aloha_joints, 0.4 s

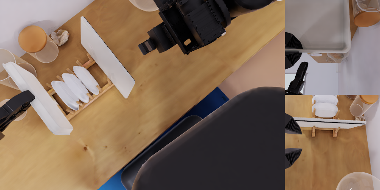R joints -66 -69 85 -142 -139 11 -66, 326 -134 241, 31 21 -93, -1 -98 -22, 27. L joints -54 70 -70 -87 126 58 -25, 403 182 257, 13 -94 -31, -1 -32 95, 3. Camera 159 24 887, 12 -9 -99, -63 -78 0
[-0.946, 1.219, -1.225, -1.516, 2.200, 1.010, -0.443, 0.03, -1.156, -1.201, 1.475, -2.472, -2.425, 0.190, -1.157, 0.29]

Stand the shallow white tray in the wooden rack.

[-0.903, 1.172, -1.247, -1.470, 2.140, 0.955, -0.489, 0.00, -1.156, -1.201, 1.475, -2.472, -2.425, 0.190, -1.157, 0.30]
